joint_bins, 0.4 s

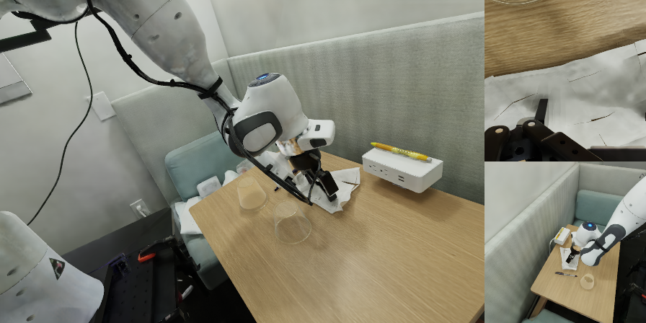R joints 15 44 -6 -119 15 175 -4, 600 75 7, 19 0 -98, 1 100 0, 88. Camera 364 -385 447, 12 87 -47, 89 -31 -34

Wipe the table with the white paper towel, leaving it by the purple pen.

142 134 125 142 125 117 135 255
